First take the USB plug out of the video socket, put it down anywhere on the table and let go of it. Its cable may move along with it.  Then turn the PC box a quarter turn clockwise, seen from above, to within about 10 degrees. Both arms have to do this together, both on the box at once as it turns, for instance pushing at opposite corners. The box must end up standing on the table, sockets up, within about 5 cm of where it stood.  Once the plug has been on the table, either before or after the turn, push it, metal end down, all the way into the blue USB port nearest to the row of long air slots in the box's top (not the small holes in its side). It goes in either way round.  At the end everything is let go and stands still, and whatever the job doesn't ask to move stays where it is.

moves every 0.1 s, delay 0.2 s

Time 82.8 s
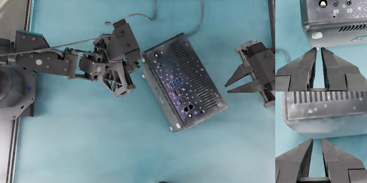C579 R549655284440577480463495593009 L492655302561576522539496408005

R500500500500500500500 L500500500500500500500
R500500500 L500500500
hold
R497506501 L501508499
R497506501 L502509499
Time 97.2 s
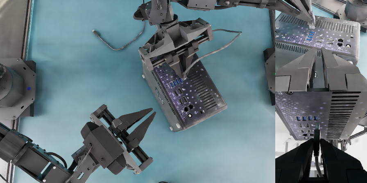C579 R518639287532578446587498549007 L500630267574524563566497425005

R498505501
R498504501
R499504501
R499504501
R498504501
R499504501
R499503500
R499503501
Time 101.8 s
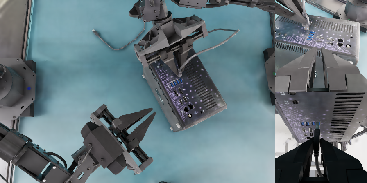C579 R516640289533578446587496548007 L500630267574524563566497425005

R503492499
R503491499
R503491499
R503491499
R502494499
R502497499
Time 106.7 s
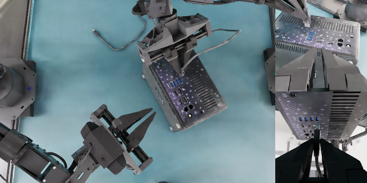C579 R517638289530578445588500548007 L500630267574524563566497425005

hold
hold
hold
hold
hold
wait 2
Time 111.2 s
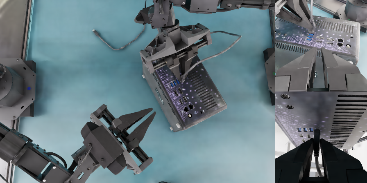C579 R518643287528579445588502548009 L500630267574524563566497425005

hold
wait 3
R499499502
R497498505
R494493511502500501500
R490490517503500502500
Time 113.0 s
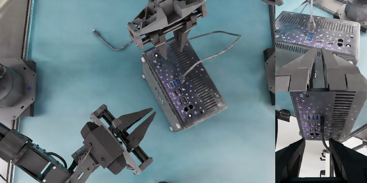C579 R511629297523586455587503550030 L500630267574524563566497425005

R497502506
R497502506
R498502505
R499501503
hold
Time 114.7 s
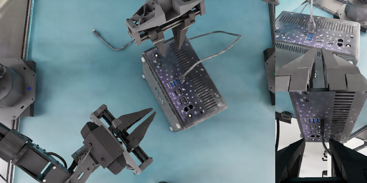C579 R510629299523586455587502548030 L500630267574524563566497425005

done
